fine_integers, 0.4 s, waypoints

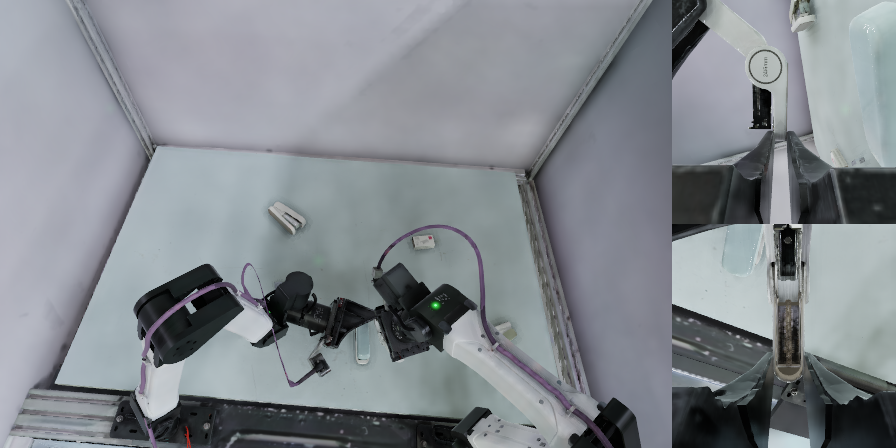R 152 -152 129, 18 14 -97, 38 -92 -6, 22. L 227 -100 98, -17 -97 -19, 19 15 -97, 8. Camera -84 -28 938, 54 2 -84, 7 -100 2
15152,-15247,12945,-29646,-5774,-3105,2184,22741,-10049,9837,-4101,-23780,19955,815

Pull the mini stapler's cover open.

15318,-15111,13095,-29626,-5683,-3109,1812,22370,-10109,9404,-3988,-23740,19627,0
